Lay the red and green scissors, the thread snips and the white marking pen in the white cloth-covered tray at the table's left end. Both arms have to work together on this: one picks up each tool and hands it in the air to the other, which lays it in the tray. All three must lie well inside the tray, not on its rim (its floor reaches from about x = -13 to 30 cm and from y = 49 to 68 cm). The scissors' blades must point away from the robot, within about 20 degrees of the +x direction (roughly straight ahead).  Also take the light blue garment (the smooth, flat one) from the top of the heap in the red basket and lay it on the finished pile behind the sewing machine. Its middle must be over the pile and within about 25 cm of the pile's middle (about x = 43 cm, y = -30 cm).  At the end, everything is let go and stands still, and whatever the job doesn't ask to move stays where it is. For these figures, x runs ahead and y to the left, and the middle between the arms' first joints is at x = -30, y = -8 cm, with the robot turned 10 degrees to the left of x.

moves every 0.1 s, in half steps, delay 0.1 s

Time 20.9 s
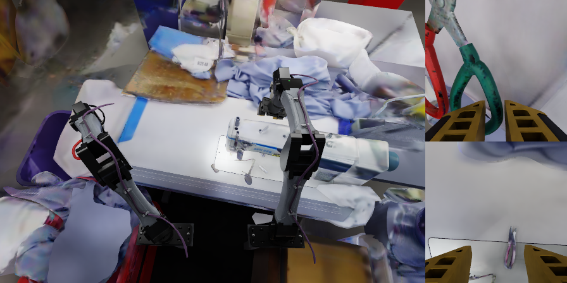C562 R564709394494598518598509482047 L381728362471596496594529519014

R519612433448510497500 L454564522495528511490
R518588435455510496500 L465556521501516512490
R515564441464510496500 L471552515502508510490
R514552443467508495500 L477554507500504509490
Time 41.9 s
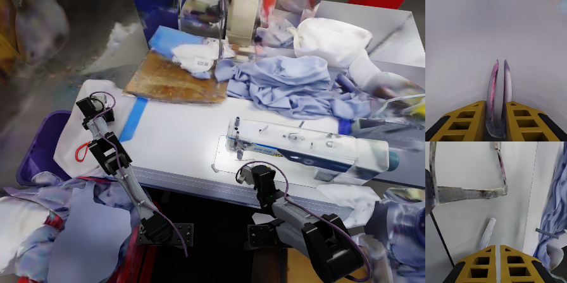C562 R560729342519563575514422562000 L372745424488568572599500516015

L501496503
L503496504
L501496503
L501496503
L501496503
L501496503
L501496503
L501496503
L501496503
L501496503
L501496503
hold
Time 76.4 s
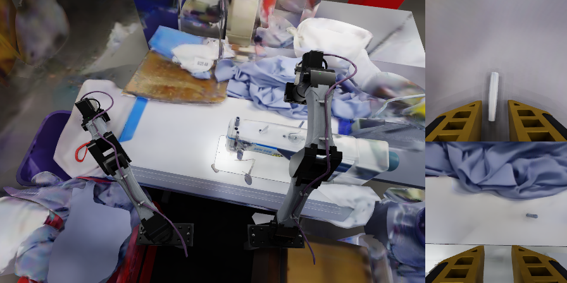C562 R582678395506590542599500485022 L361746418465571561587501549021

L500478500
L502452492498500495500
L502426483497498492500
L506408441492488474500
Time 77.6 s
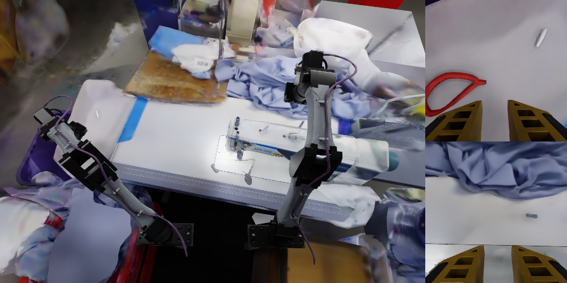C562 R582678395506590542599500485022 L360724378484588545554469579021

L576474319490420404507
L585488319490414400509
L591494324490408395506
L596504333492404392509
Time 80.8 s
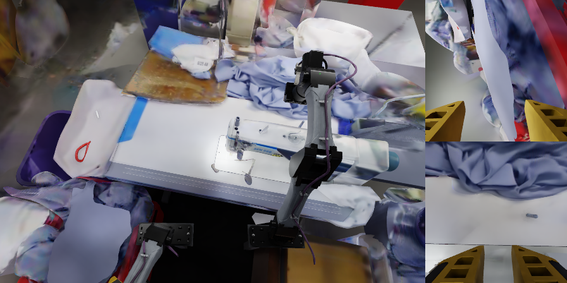C562 R582678395506590542599500485022 L416750239444532576511594468055

L502470514528496493500
L503468512523498493500
L503472512520498494500
L503476512515500496500
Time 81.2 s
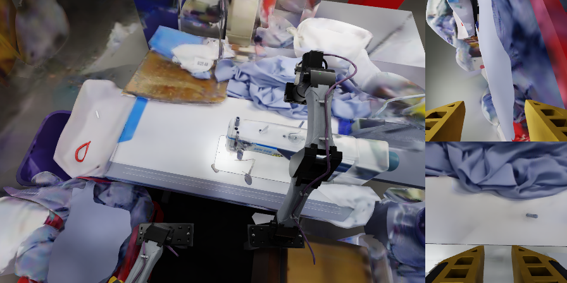C562 R582678395506590542599500485022 L416749240442528577513596474055

L502482510512500497500
L503488508508500497500
L502494505
L501498503
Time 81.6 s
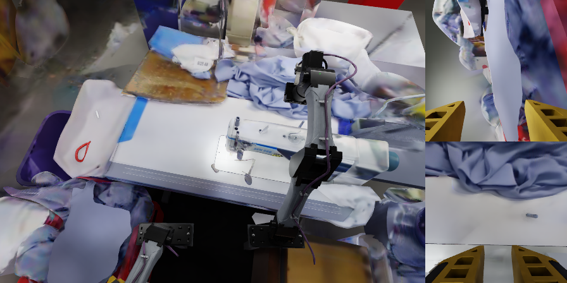C562 R582678395506590542599500485022 L416746241442525578514597480055

hold
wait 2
L500510504501502503500
L500518504503502504500
L497532505506502505500
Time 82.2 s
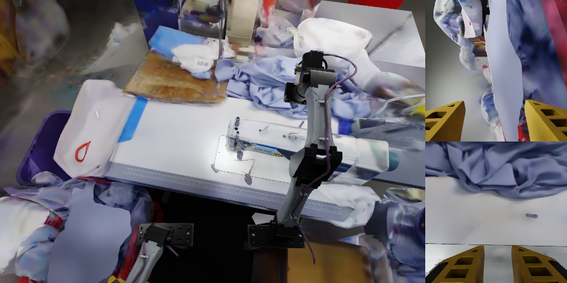C562 R582678395506590542599500485022 L416746241442524578514597481055

L492544503506504510500
L489548499505504513500
L488548501504504515500
L488538507504504515505
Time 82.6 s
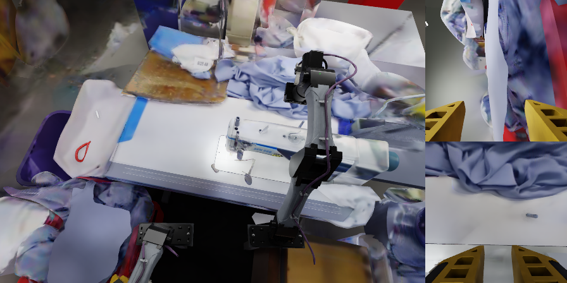C562 R582678395506590542599500485022 L416754242442517580514598489055

L482530514502506514505
L476518522500506513500
L472510526497506512500
L470504530496504509500
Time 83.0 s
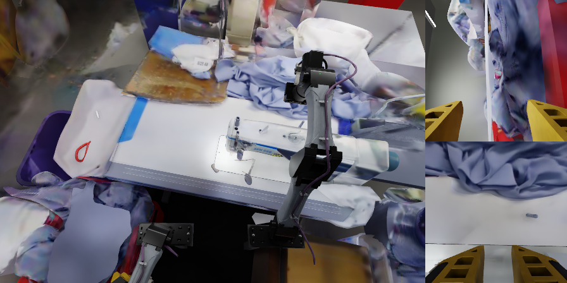C562 R582678395506590542599500485022 L415759244442512581511599493059

L470500534494502508500
L470502539494500508500
L468506538489500508500
L469508527485500508500
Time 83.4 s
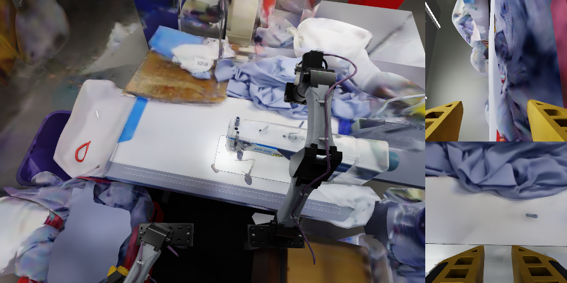C562 R582678395506590542599500485022 L410758251443508582510599497059

L472508517482500509500
L478506505482500509500
L481504498482500509500
L486504493482500509500
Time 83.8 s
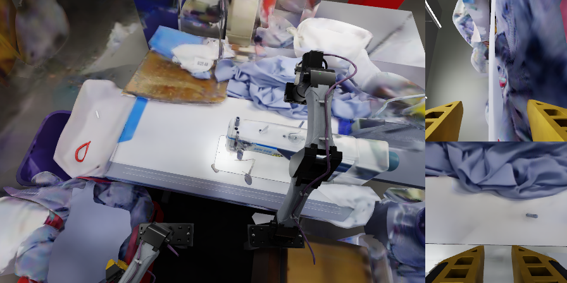C562 R582678395506590542599500485022 L408759255443508582510600498059

L487502494483502507500
L490502493483502507500
L490500493483504507500
L491500491485504508460
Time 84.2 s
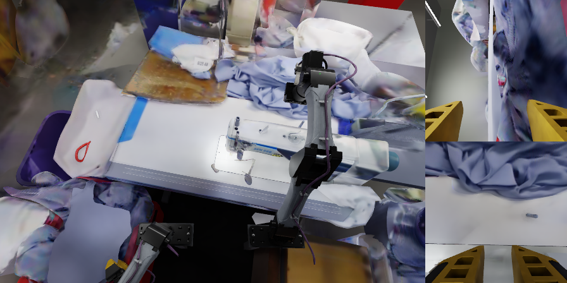C562 R582678395506590542599500485022 L407759256442508581510599497059

L491500491484504510460
L491500491485502508460
L495500493488502506479
L497498496494500504493
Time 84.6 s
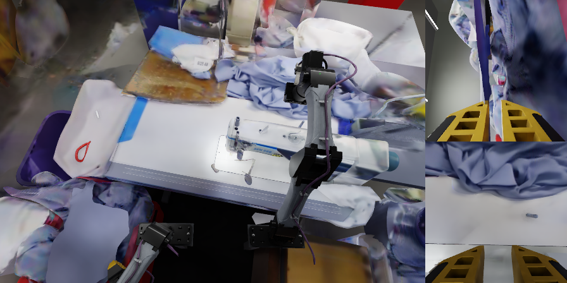C562 R582678395506590542599500485022 L406759255443510582507599493007

L498504499496500503494
L500506500496500503494
L500504500496500503494
L500504500
L500504500
L501504498
L501504498
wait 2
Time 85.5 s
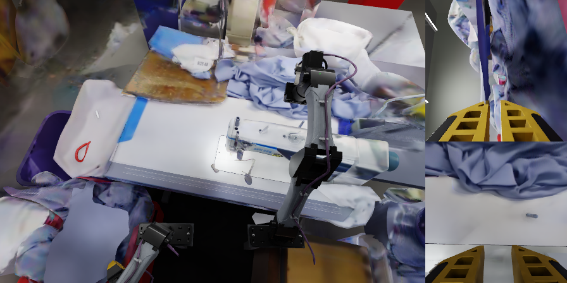C562 R582678395506590542599500485022 L406759255443511581507599491006

hold
L498494499499498502494
L496484498499496502494
L491454496499490502494
L486426493500484500494
L477388489503476499494
L468364487510468498494
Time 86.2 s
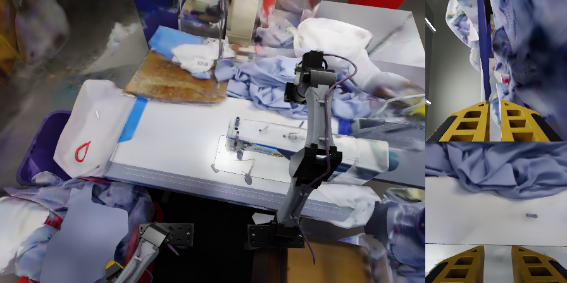C562 R582678395506590542599500485022 L406753255441513579504599486006

L456352514529468490495
L443348539548468483495
L449356578549486481495
L460360598542502482495
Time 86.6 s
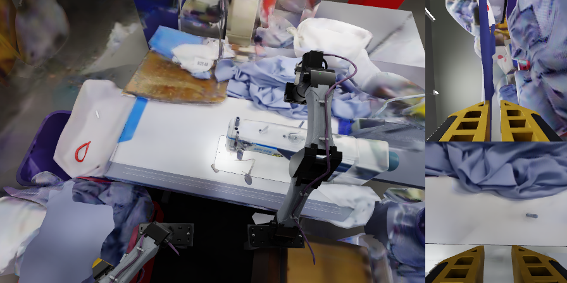C562 R582678395506590542599500485022 L400733259433511573501599486006

L477372609522518491495
L491382616510530498495
L507398623499542506495
L519408631495550511495
